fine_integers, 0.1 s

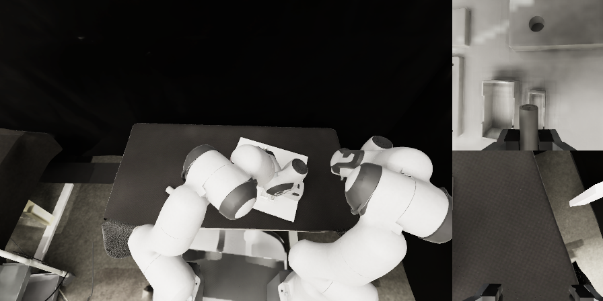R 431 -472 152, -1 -2 -100, -26 -96 2, 53. L 389 -146 55, 6 18 -98, -24 -95 -19, 14. Camera -145 49 1152, 57 4 -82, 7 -100 1
43112,-47166,15239,30963,-4149,-76,5338,38931,-14614,5502,-29305,3705,-486,1367

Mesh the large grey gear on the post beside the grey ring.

41919,-46722,15805,31130,-4412,-49,5332,38865,-14846,5480,-29119,3986,-458,0
